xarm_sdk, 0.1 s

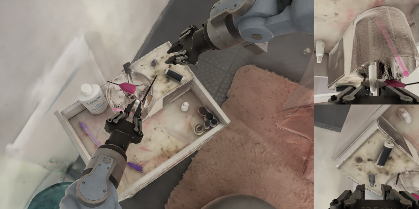R 606 -162 182, 41 34 -85, -64 77 1, 27. L 565 -26 146, 49 -69 -53, 85 51 12, 12. Camera 366 63 876, 22 -17 -96, -61 -79 0
right.set_servo_cartesian([605.9, -161.8, 181.6, 179.7, 32.1, -140.3])
right.set_gripper_position(222)
left.set_servo_cartesian([564.9, -25.6, 146.0, 167.6, 57.1, 110.3])
left.set_gripper_position(102)

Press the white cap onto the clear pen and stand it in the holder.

right.set_servo_cartesian([605.8, -161.8, 181.4, 179.6, 32.1, -140.4])
right.set_gripper_position(232)
left.set_servo_cartesian([566.2, -25.5, 145.7, 167.1, 57.5, 109.9])
left.set_gripper_position(250)
